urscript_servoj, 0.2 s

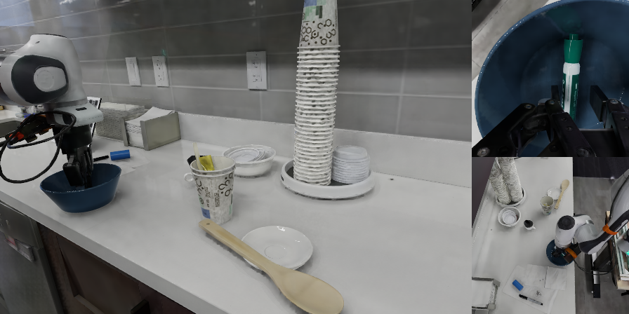R joints -8 7 24 -140 -5 146 64, 464 143 33, -1 1 -100, 68 73 0, 38. Camera 133 -573 341, 75 58 -33, 59 -80 -6
servoj([-0.1386, 0.1186, 0.4258, -2.4425, -0.0831, 2.5415, 1.1208])
rq_move(146)

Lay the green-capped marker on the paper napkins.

servoj([-0.1358, 0.1224, 0.4198, -2.4621, -0.1013, 2.5742, 1.1531])
rq_move(147)
